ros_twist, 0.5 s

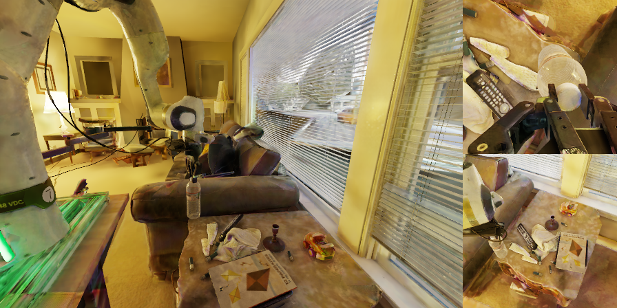R 389 316 247, -4 -1 -100, -34 94 1, 29. Camera 346 -469 579, 26 93 -27, 96 -26 2

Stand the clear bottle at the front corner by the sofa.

twist: {linear: {x: 0.001, y: 0.000, z: -0.057}, angular: {x: -0.01, y: 0.00, z: -0.01}}
gripper: {position: 0.000}
